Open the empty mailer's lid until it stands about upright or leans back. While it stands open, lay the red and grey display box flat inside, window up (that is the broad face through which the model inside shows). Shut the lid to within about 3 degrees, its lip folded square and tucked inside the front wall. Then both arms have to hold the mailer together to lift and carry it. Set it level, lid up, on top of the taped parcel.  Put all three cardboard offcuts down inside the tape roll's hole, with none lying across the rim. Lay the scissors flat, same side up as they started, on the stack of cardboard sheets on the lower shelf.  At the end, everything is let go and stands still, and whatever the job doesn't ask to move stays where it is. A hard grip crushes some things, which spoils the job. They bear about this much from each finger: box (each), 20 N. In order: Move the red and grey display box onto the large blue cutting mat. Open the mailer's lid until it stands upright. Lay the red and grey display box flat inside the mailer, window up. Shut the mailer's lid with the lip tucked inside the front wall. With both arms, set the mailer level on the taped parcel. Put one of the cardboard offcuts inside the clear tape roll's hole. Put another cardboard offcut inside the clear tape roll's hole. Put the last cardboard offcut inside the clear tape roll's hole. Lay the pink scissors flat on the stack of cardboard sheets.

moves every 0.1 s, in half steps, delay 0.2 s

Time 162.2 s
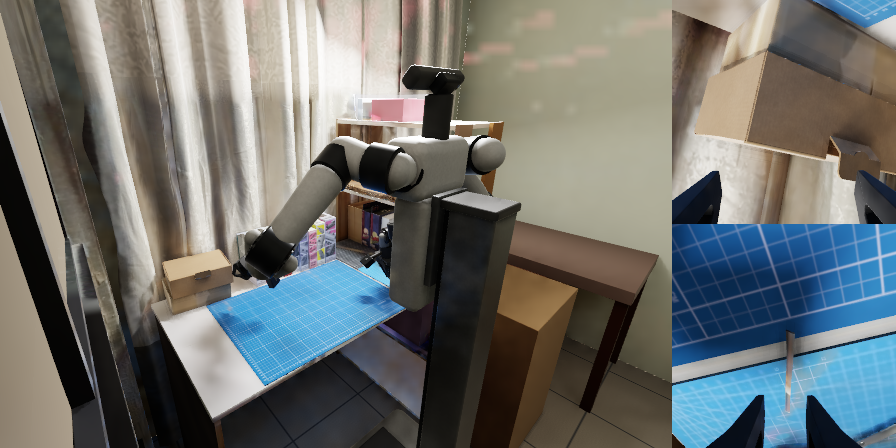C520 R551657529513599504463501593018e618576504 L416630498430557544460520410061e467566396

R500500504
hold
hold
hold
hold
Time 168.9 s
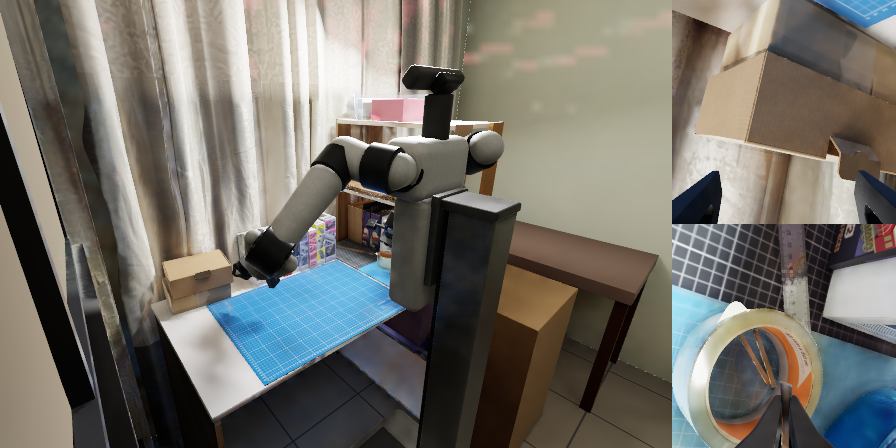C520 R554643578494578563549447569003e598600476 L416630498430557544460520410061e467566396

R500500504
hold
hold
hold
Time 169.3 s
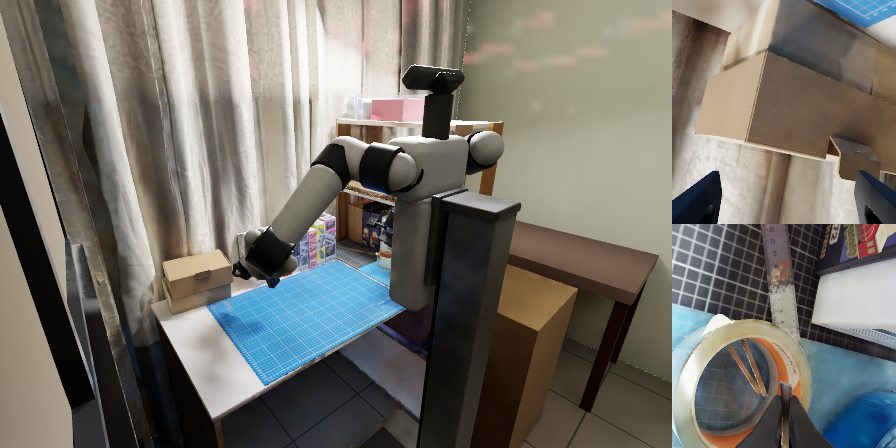C520 R554642579494576564551447567003e596601475 L416630498430557544460520410061e467566396

R502510504
R502520504
R503540506
R501546508
R501536506
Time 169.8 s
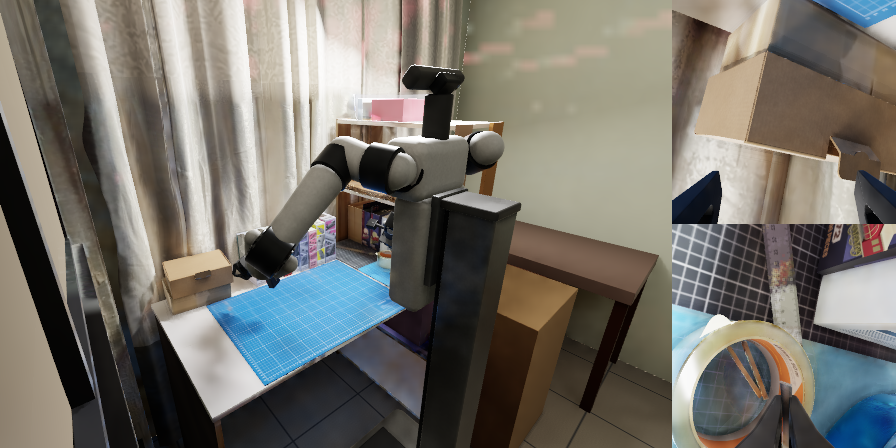C520 R554646580494576565551446567003e595601475 L416630498430557544460520410061e467566396

R497522508
R499518512
R499522508
R501518506
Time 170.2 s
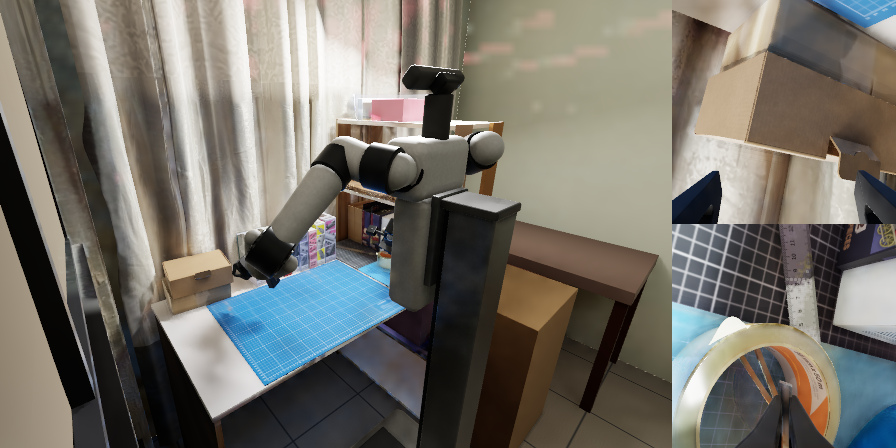C520 R554653581494576564551447568003e593601475 L416630498430557544460520410061e467566396

R499514506
R501508506
R499508506
R499510506
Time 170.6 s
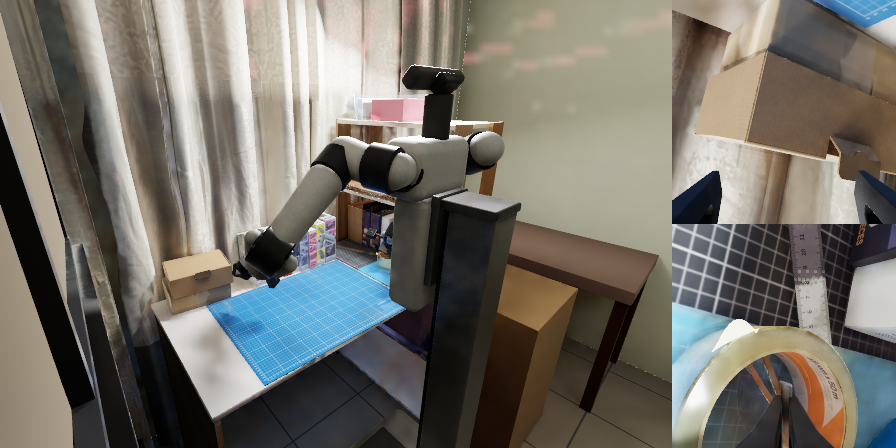C520 R554656582495576564551447568003e591601475 L416630498430557544460520410061e467566396

R499514506
R498508504
R500502504500500500514
R500498504500500500512
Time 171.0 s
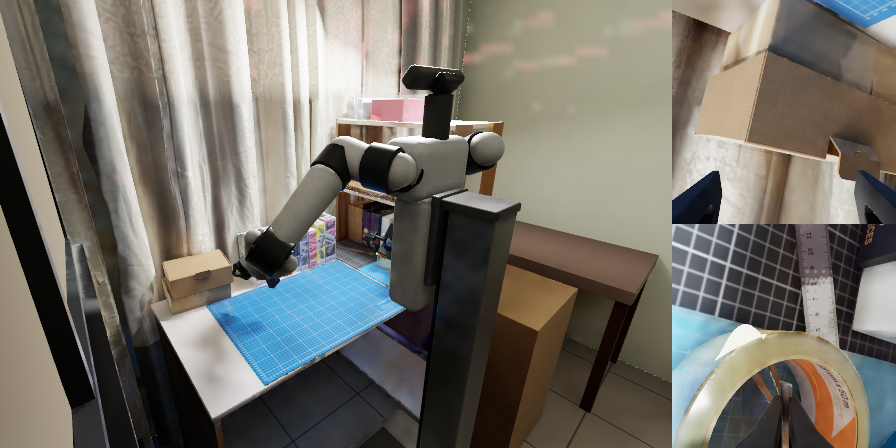C520 R554658582495577564551447568003e590601476 L416630498430557544460520410061e467566396

R500498504500500500509
hold
hold
hold
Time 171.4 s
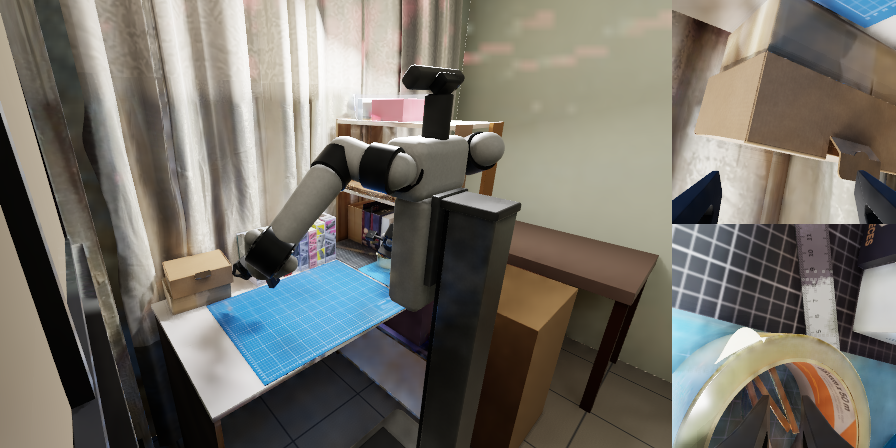C520 R554658583495576564551447568014e590601476 L416630498430557544460520410061e467566396

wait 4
R500486496
R501474494
R501452484
R503444472496498498500
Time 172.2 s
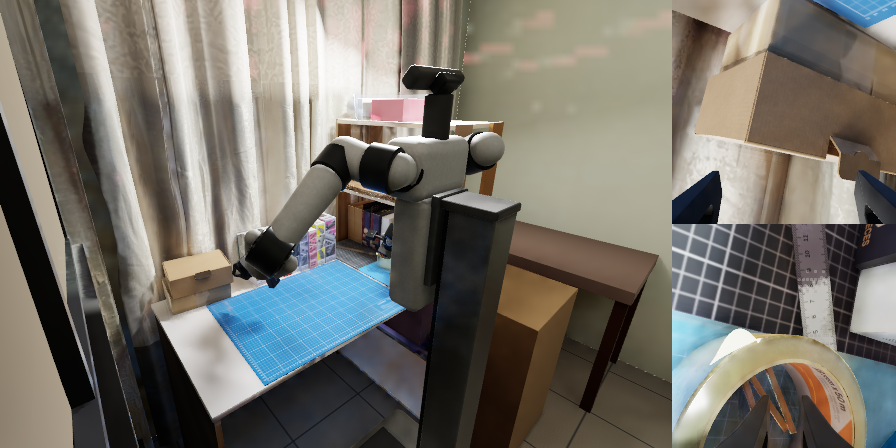C520 R554655584494576565552447567014e592601476 L416630498430557544460520410061e467566396

R512464453487494493505
R519484444481492488505
R526508431472488482508
R527516425468486483506
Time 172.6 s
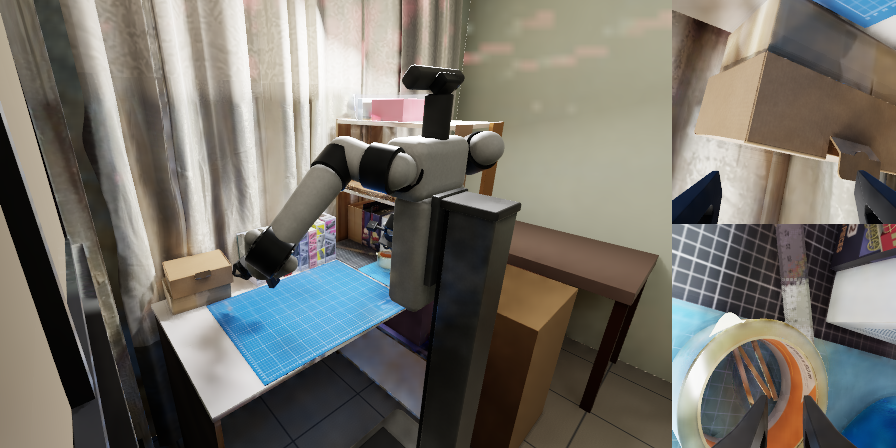C520 R555646577495581559549450572018e599600477 L416630498430557544460520410061e467566396

R522512454481492488500
R520512454481492488507
R521516442475490486507
R518508456481490488500
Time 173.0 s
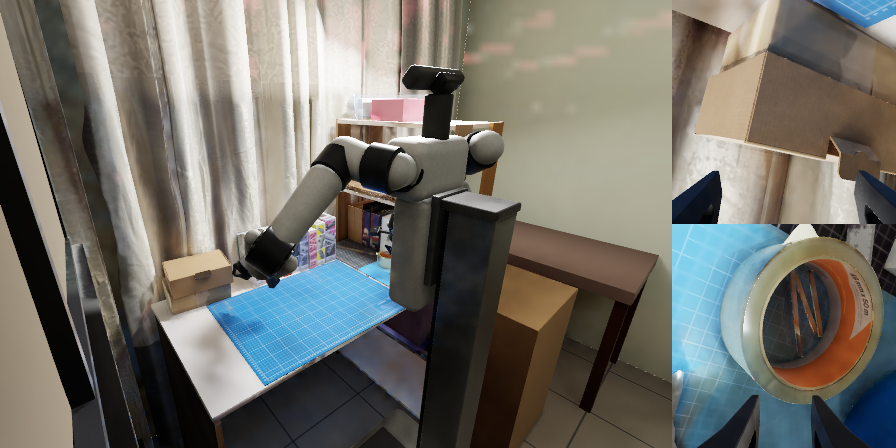C520 R560650565499590543539461583026e609596481 L416630498430557544460520410061e467566396

R517502468487492489507
R509502465487492491506e517488509
R509502469487494493500e512492505
R507504471489496495500
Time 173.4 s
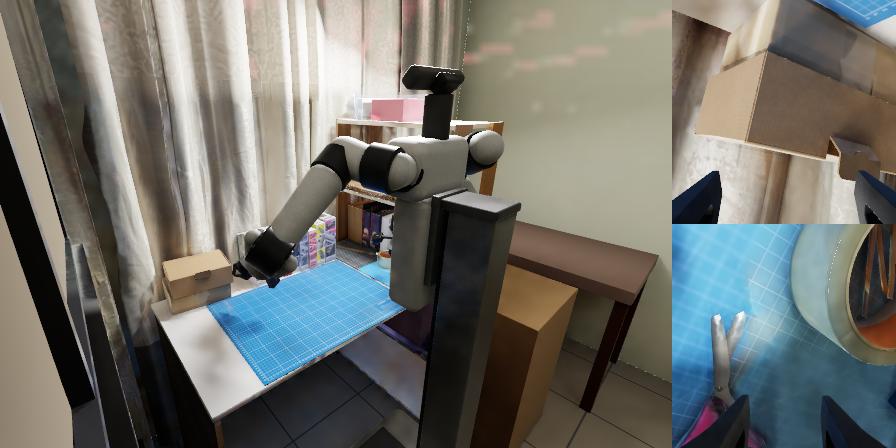C520 R563652557505595531531469590035e615592485 L416630498430557544460520410061e467566396

R506506473489496495500
R505502484494496497500
R503498488496496498500e502500496
R501500486494496499500e499502492
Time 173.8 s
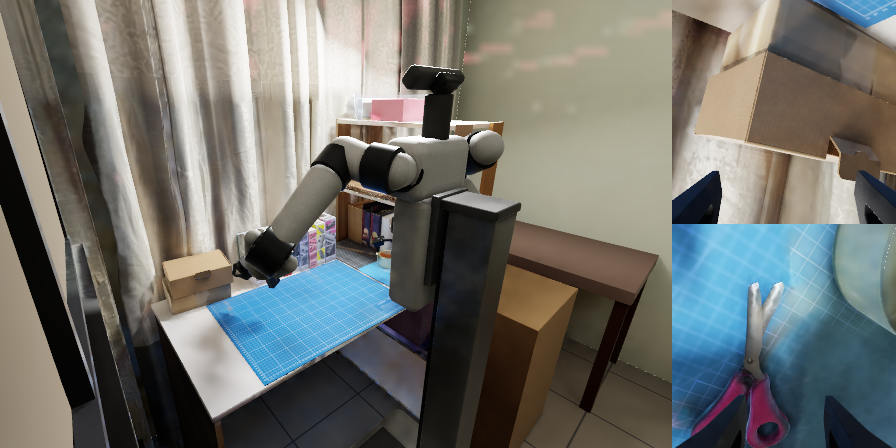C520 R565653553507597525528474593035e617590486 L416630498430557544460520410061e467566396

R500502480494496497500
R506508477492498497500
R502506482494498499500
R503502490
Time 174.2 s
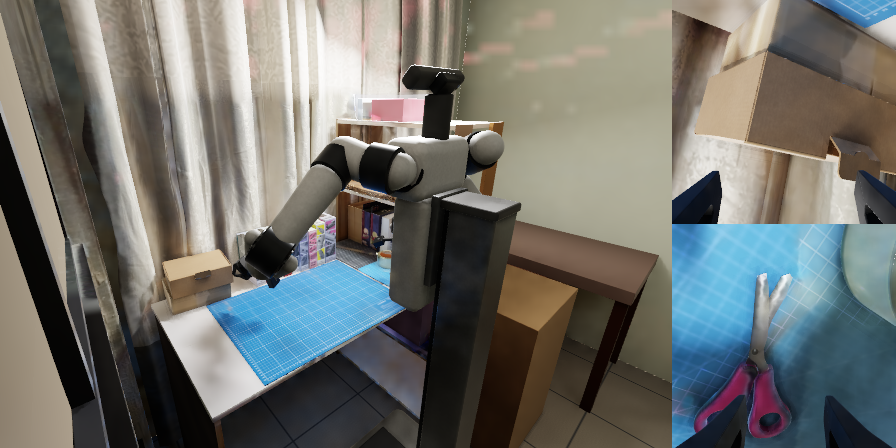C520 R565653551508597521525477594035e617590487 L416630498430557544460520410061e467566396

R501502494e497506490
R499500494e495506490
R501502492
R499504492
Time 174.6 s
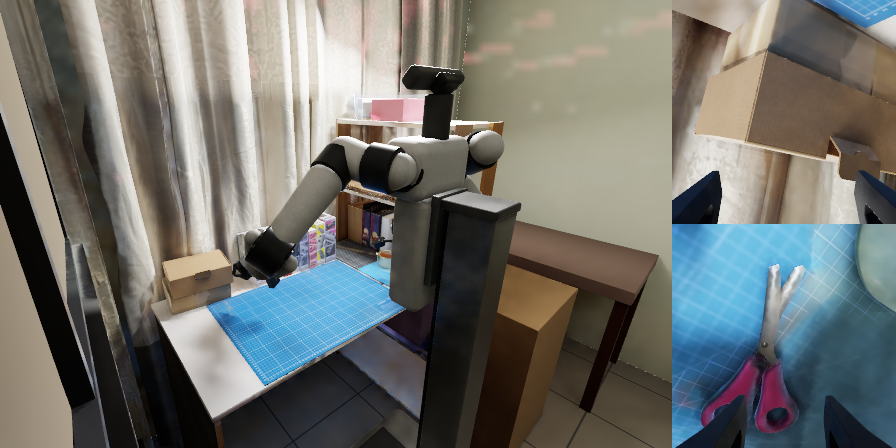C520 R566653551509597521525477594035e618589487 L416630498430557544460520410061e467566396

R499502494
hold
hold
hold
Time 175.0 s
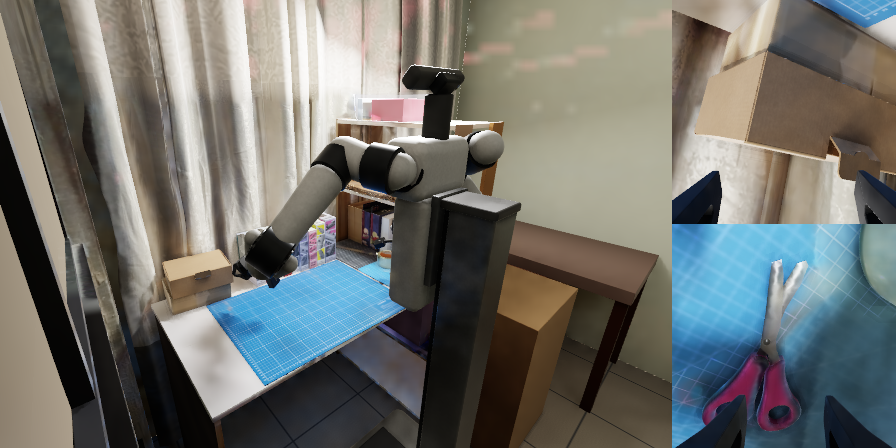C520 R566653550509597521525478594035e618590486 L416630498430557544460520410061e467566396

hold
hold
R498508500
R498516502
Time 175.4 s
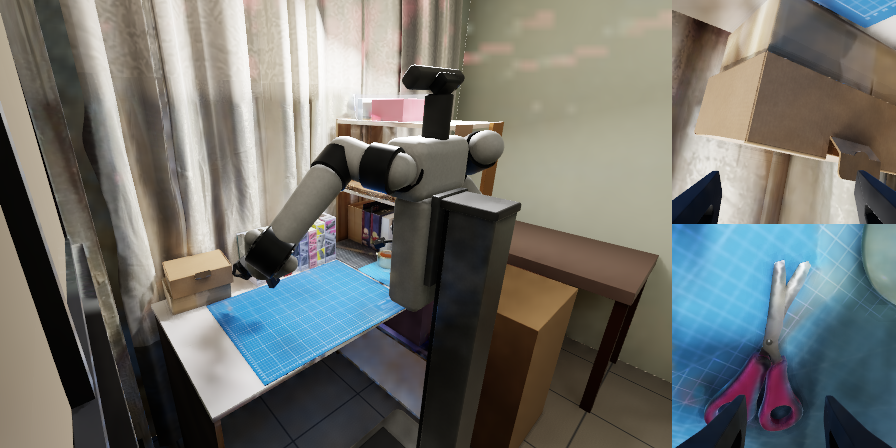C520 R566653550509597521525478594035e617590486 L416630498430557544460520410061e467566396

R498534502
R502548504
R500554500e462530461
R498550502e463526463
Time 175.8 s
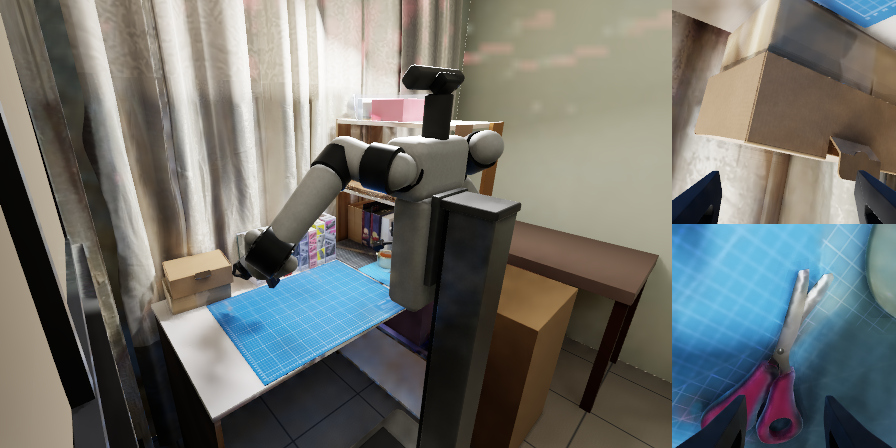C520 R565658550508597521524477594035e614593483 L416630498430557544460520410061e467566396

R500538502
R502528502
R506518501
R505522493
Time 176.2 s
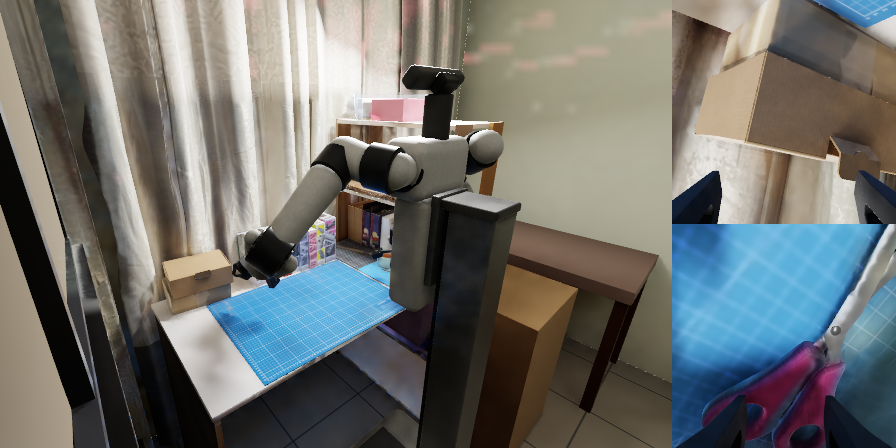C520 R564665552508597522524477594035e609596478 L416630498430557544460520410061e467566396

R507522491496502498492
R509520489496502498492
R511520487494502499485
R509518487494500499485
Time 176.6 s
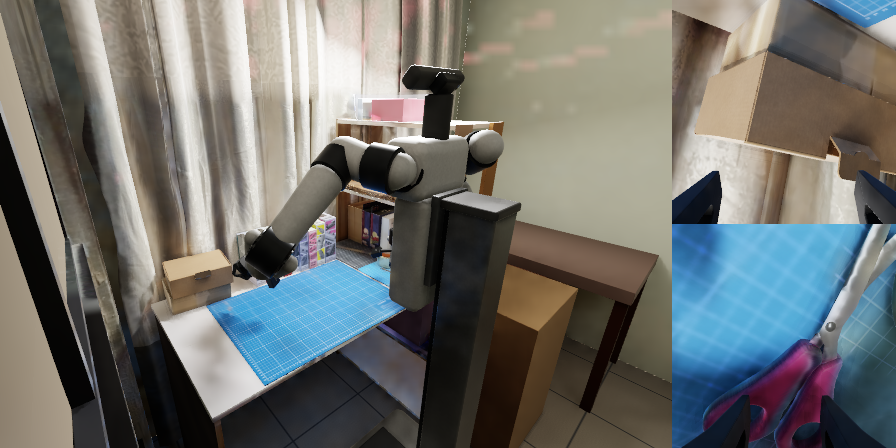C520 R563665552508597523525476594026e608597477 L416630498430557544460520410061e467566396

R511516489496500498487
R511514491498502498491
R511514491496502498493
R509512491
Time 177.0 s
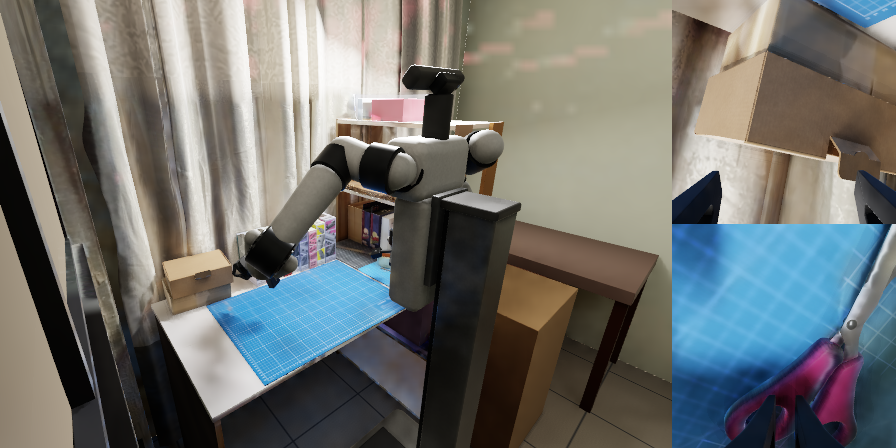C520 R563665552507597522524476594002e608597477 L416630498430557544460520410061e467566396

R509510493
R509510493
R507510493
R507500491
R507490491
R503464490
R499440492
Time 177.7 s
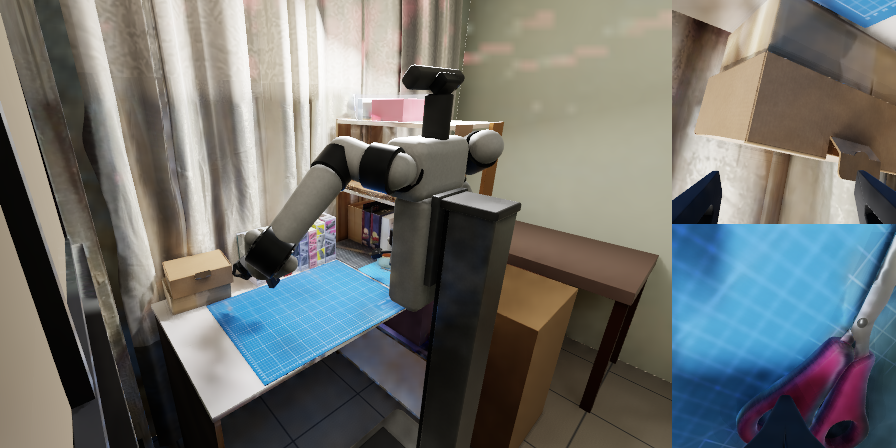C520 R564666551508598521525478594000e610596478 L416630498430557544460520410061e467566396

R494424503
R496424504
R495440507
R493452513506498499500e510486521
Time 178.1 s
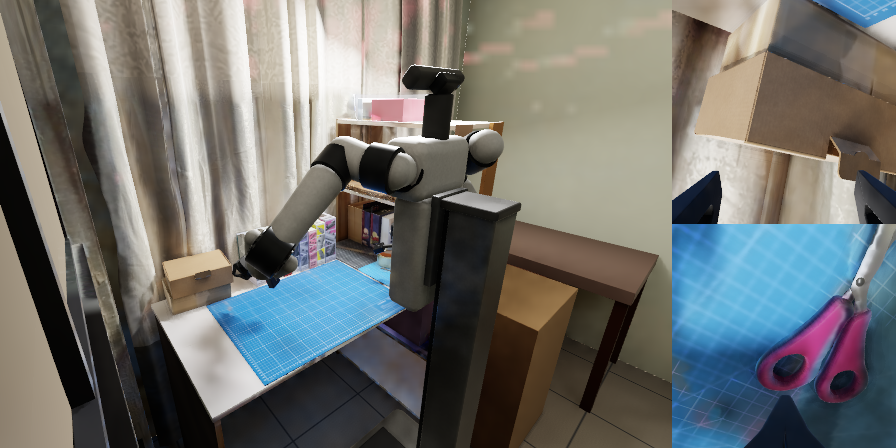C520 R565655547508598518526481595000e615593481 L416630498430557544460520410061e467566396

R495474511e501496506
R492486505
R492490505
R492490505
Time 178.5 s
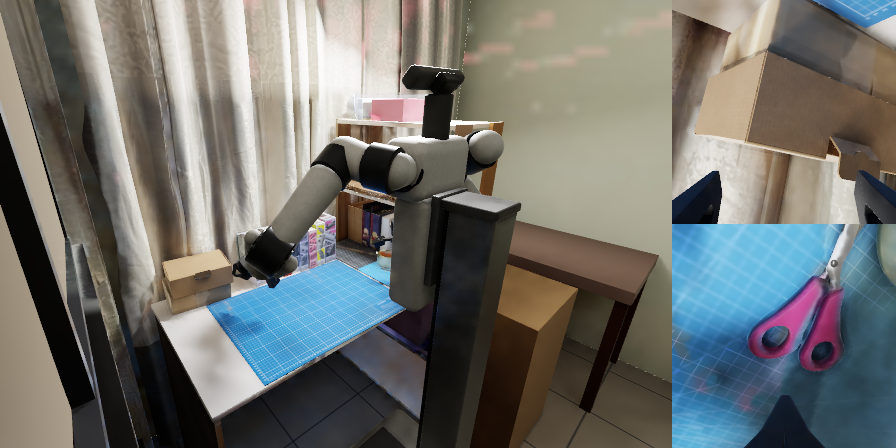C520 R566651548510598520525478594000e617591484 L416630498430557544460520410061e467566396

R490490505
R490490505
R494492505
R496494504
R498496504
R498498504
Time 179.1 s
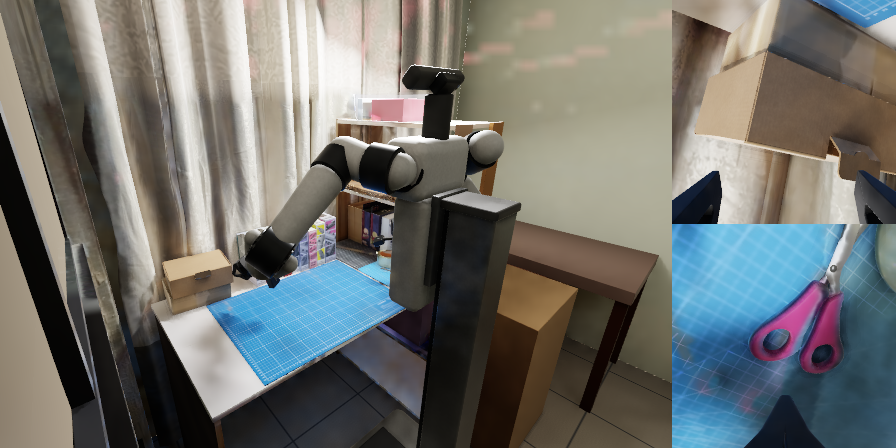C520 R565650548509598520525479594000e617591485 L416630498430557544460520410061e467566396

hold
hold
hold
hold
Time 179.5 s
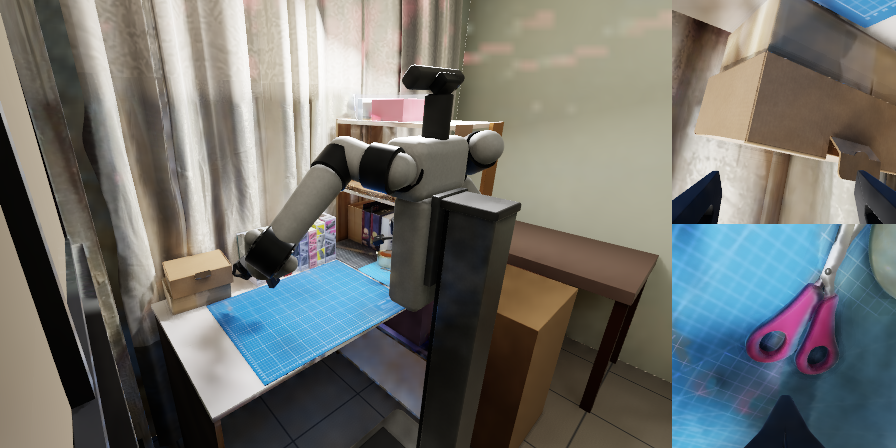C520 R564649549508598520525478594000e617591485 L416630498430557544460520410061e467566396

R502504498500494500500
R502504498500488498500
R502508498498476496500
R506516495495468494500
R508516497497464494500
R507518493497464494500
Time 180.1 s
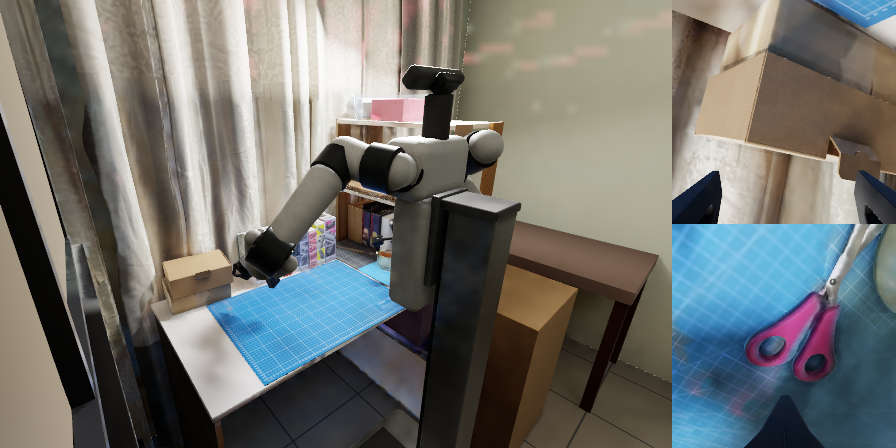C520 R564650549507598521511478597000e619590484 L416630498430557544460520410061e467566396

R505518493497464494500
R505516493497462494500
R506514495497462494500
R506516495497462494500
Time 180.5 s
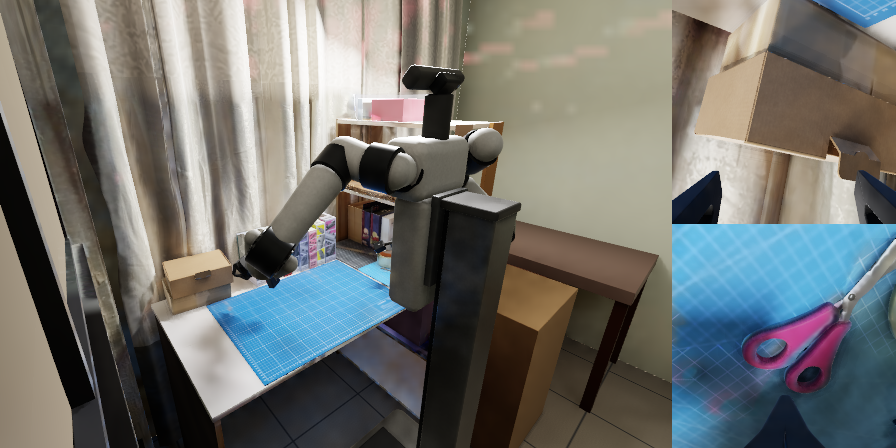C520 R565653549506598521485480597000e624587483 L416630498430557544460520410061e467566396

R506516495497462494500
R505518493497464494500
R506526495498470496500
R508534497498476496500e512482519
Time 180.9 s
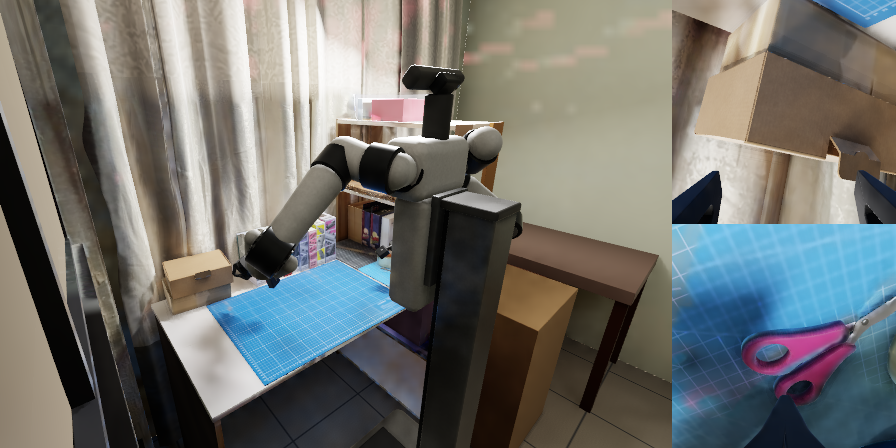C520 R565655549504598522459482589000e629583485 L416630498430557544460520410061e467566396

R510542501498488498500e501492514
R504544502
R499534506
R495524507
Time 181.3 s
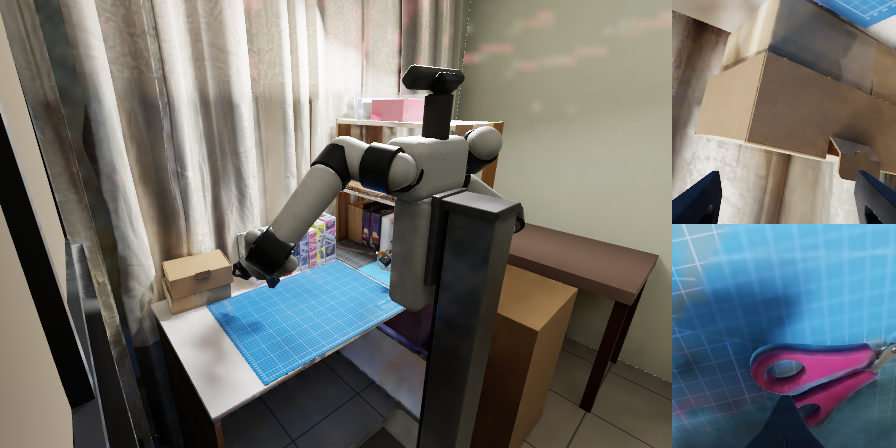C520 R567663549505598521449484585000e630581487 L416630498430557544460520410061e467566396

R496516504
R496512502
R491508495498496500500
R489506489498492498500
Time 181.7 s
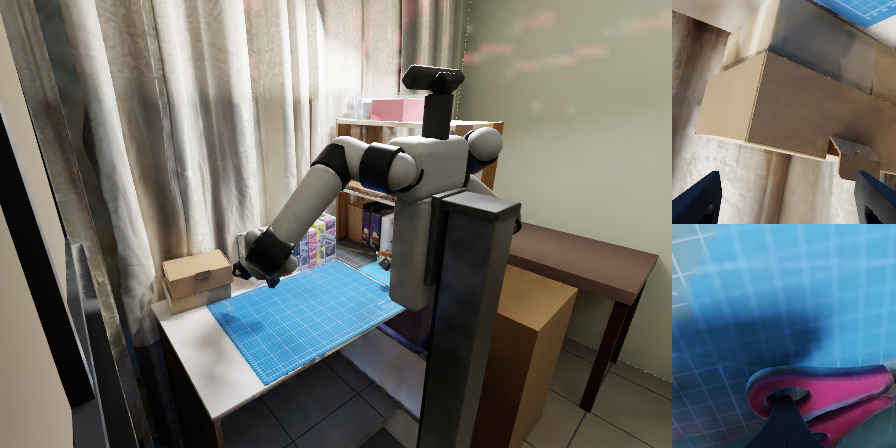C520 R567666550504598521450483585000e629582487 L416630498430557544460520410061e467566396

R484506477498486496500
R477502470497480494500
R472504462495478494500
R470502463495476494500
